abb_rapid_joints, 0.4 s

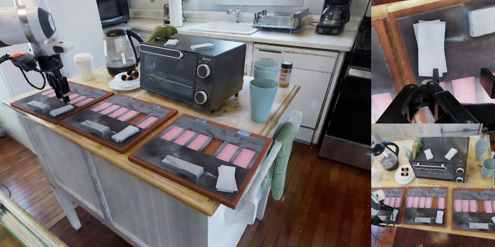R joints -11 22 41 -136 -30 149 64, 422 265 47, 0 -2 -100, 19 98 -2, 59. Camera 1 -567 410, 71 47 -52, 54 -84 -3
MoveAbsJ [-11.3,21.9,40.8,-136.0,-29.5,148.8,64.5], vmax, fine, tool0;
g_MoveTo 58.5;

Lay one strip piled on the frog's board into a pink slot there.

MoveAbsJ [-15.7,17.2,43.1,-143.3,-26.4,153.3,62.2], vmax, fine, tool0;
g_MoveTo 58.1;
